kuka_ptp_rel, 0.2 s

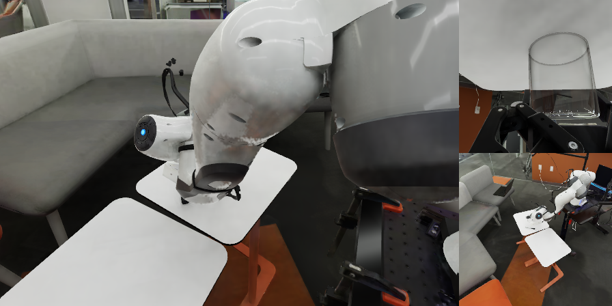R joints 43 76 -47 -101 3 141 115, 568 -185 64, -16 -75 -64, 97 -22 2, 79. Camera 311 403 569, 30 -74 -61, -91 -41 4

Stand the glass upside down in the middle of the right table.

PTP_REL {A1 1.00, A2 -0.62, A3 -0.52, A4 -0.16, A5 -0.25, A6 -1.12, A7 0.36}
GRIP(88.0)
